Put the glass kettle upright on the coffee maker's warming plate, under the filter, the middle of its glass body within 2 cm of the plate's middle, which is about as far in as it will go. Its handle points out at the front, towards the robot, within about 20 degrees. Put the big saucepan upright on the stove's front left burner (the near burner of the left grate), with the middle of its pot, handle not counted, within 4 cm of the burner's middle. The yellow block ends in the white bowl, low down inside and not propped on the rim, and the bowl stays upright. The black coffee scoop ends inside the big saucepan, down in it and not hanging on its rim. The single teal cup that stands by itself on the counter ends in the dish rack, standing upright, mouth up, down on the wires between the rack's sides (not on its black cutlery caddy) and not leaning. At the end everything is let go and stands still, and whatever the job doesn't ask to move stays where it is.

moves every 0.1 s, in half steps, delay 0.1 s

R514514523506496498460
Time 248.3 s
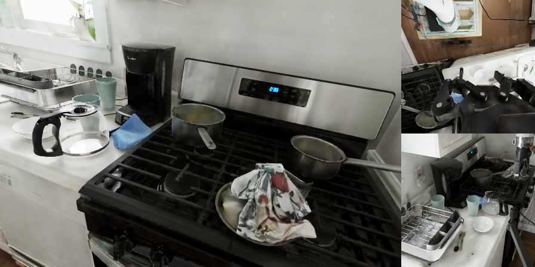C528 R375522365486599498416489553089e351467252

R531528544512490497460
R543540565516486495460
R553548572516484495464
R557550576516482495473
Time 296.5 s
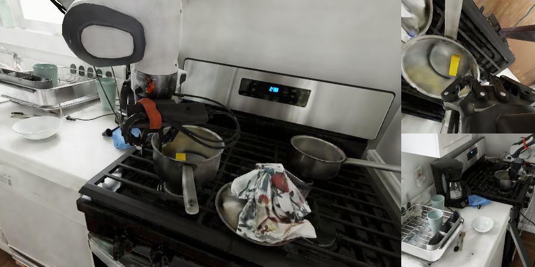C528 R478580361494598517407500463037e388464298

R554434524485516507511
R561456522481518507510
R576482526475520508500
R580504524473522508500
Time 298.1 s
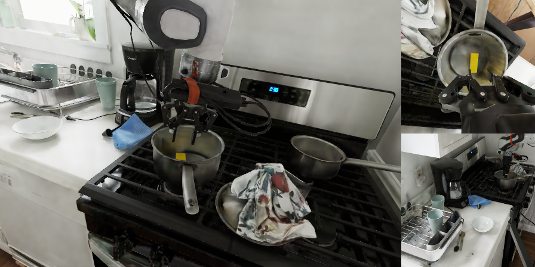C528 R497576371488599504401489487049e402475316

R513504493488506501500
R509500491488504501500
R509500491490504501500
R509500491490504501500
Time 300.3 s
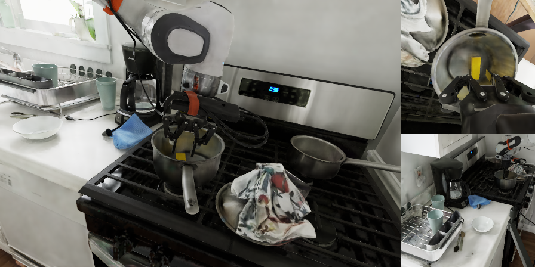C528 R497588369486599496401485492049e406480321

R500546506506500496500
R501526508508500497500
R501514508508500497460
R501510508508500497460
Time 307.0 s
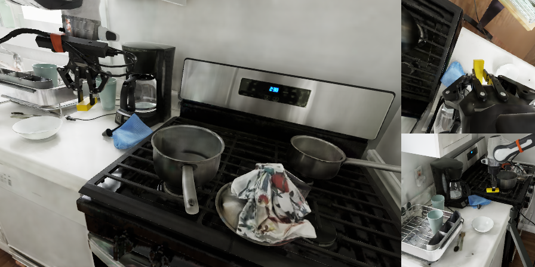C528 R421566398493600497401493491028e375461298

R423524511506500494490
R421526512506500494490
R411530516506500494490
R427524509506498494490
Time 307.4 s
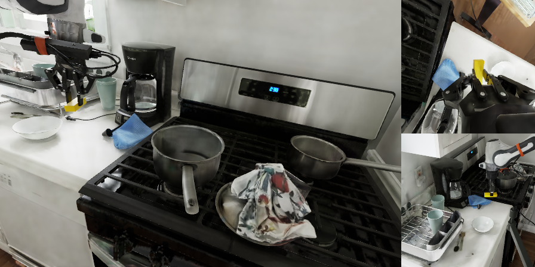C528 R410569401494600497401494492028e373461298

R425526511504498494490
R425530513504500494490
R415536516506500494490
R431532513506500494490
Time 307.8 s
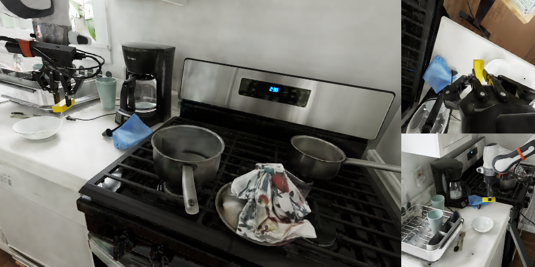C528 R400572404495600497400495491028e372461299

R429536515504498494490
R427538517504500496490
R418542522504500496490
R435536515504500496490
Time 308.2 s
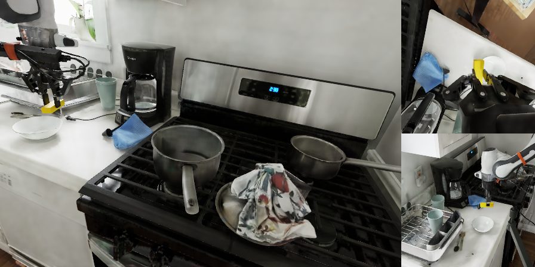C528 R389575407497600498400497491028e370461300

R431540517504498496490
R429542517504498494490
R420548520504500494490
R437540515504500496490
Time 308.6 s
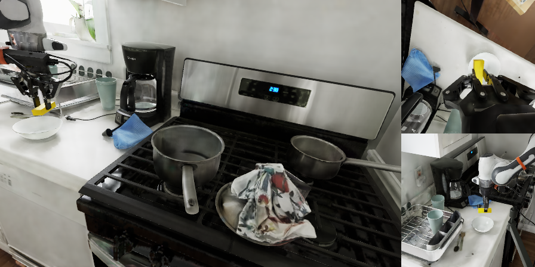C528 R379580410498600498400498491028e369462304

R451554511
R469562508
R480562505
R484564501
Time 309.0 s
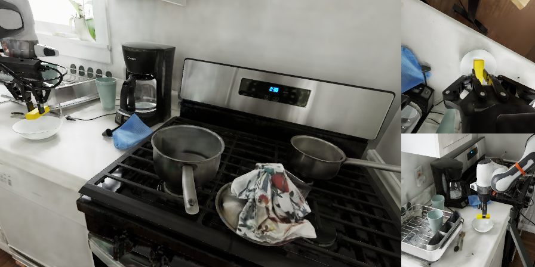C528 R372586412499600498400498492028e369463308

R486558497
R488550495
R488544493
R490536493506498498490
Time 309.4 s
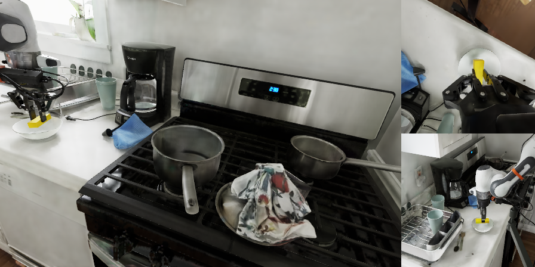C528 R371593413499600497400498492028e369465313

R490528493506498498490
R491526491
R491524491
R491526491
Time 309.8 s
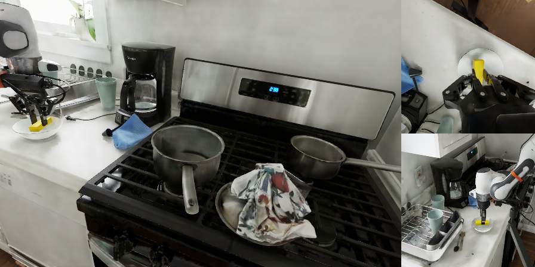C528 R371597413499600498400498491028e370466315

R491524491
R491522491
R491516491504500498516
R491512491504500498516
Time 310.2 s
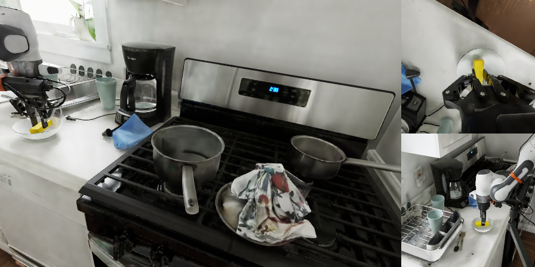C528 R371599413499600498400498491028e370466316

R490508493504498498516
R490508493504498498510
R490508493
R491508491
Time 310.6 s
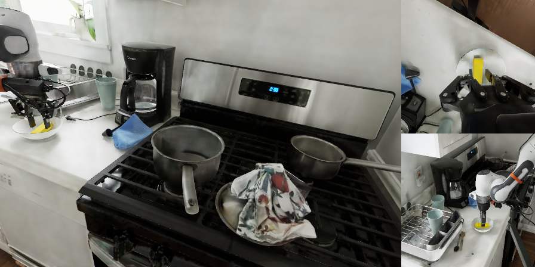C528 R371600413499600499400499491044e370466316

R495504492
R498500494
R500496496
R502494498
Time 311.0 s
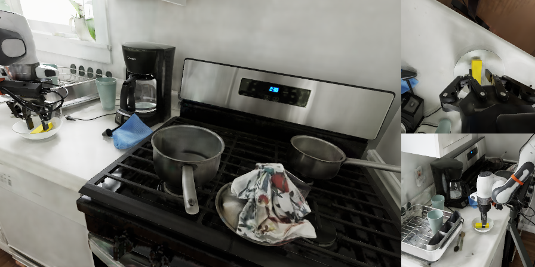C528 R370601412499600499400499491044e370466316

R502494498
R502494498
R502496498
hold
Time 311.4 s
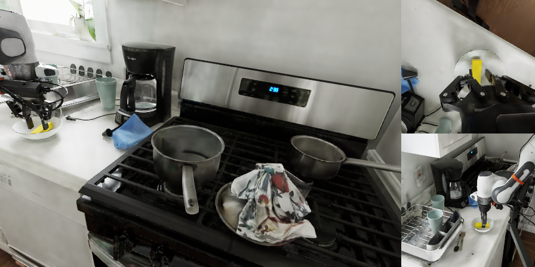C528 R370600412499600500400499491044e370466316

hold
hold
hold
R508464501500500500484
R514424503500500500484
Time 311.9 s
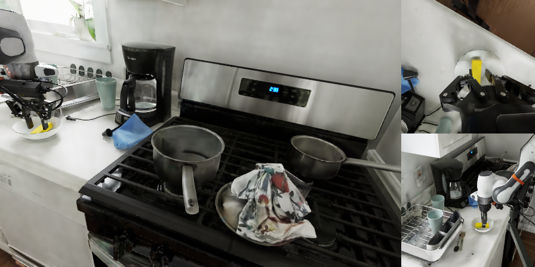C528 R370600412499600500400499491043e369466315

R541424511502502498486
R567436517504504496500
R589460522504504494500
R575484519
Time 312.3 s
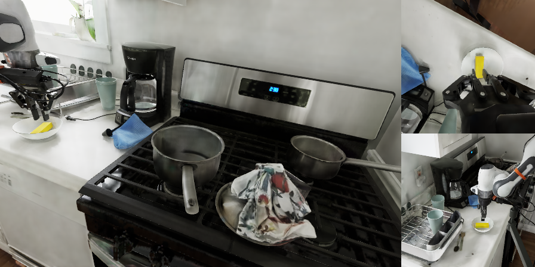C528 R377590414502600504400502494028e370464310

R577496524500500496500
R578500530502500496500
R589502539504500496500
R576506538
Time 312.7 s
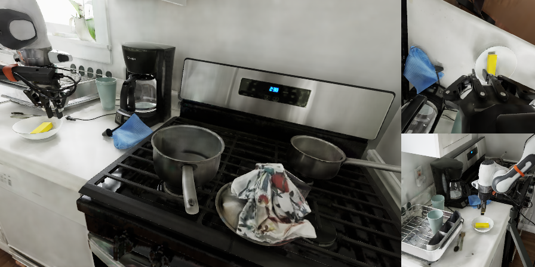C528 R387588415504600505400504497028e371464309

R581508542504498496500
R583510546506498496500
R593510549506498494500
R579510544506498496500
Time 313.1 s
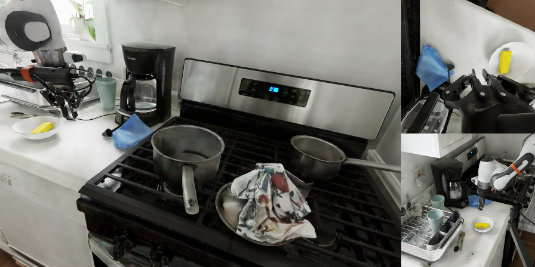C528 R398588417507599508400507500028e373464311

R583510544506498494500
R587510546506498494500
R589510547506498494500
R581510544504498496500
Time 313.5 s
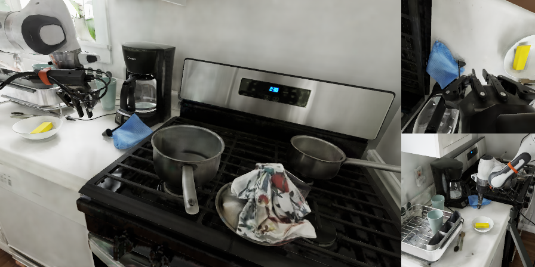C528 R410588421509599511400509503028e376466314

R569520541504498496500
R557528540504498496500
R545534537504498496500
R540534535504496496500
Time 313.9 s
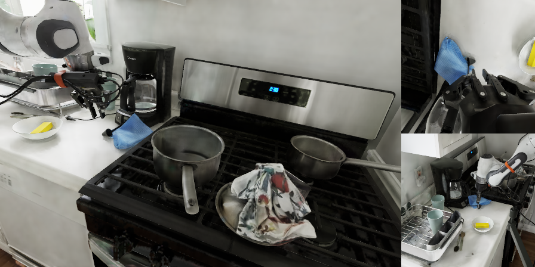C528 R419589423511598514401511505028e378467317

R536530533502496496500
R534526531502496496500
R532522528
R530520526502496496500
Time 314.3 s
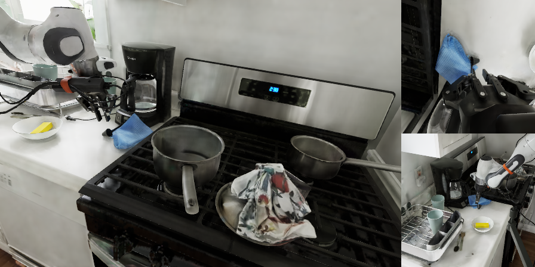C528 R422592425513598515401512506028e380469320

R530520526
R528520524502498496500
R524518524
R521514522
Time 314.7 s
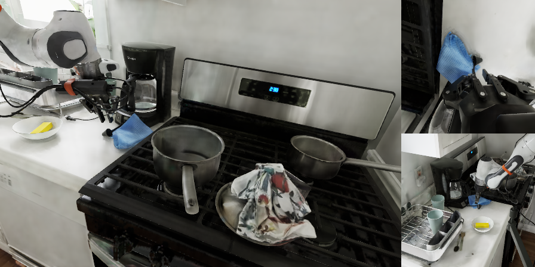C528 R424594426514598516401513506028e381470321

R517512521
R515510521
R515510519
R515510519
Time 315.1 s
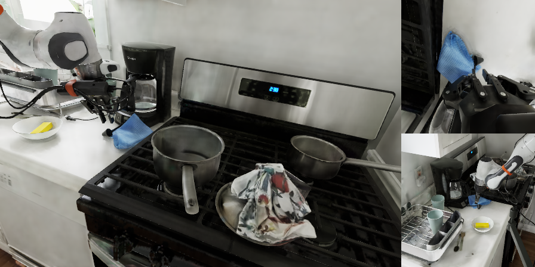C528 R425594427514598516401513506028e381470322

R513510517
R509508513
R505504508
hold
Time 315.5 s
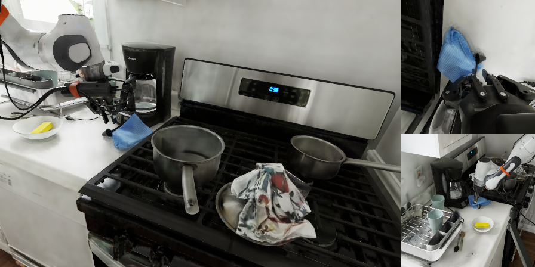C528 R427596429514598516401514506028e382471324

hold
R498496496
R496496496
R496498494
